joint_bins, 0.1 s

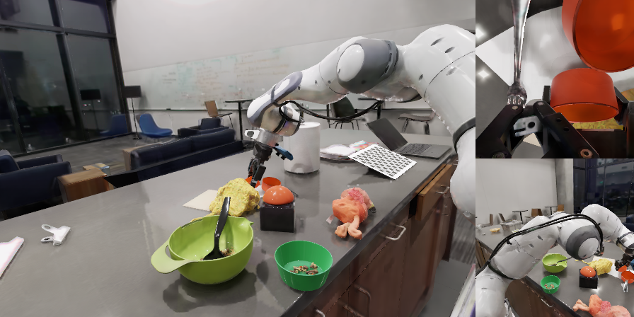R joints -32 48 17 -74 14 125 -86, 748 -184 34, 20 35 -91, -84 54 2, 61. Camera 34 493 401, 73 -63 -26, -67 -74 -6

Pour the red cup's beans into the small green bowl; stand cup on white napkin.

128 129 128 129 127 128 129 62
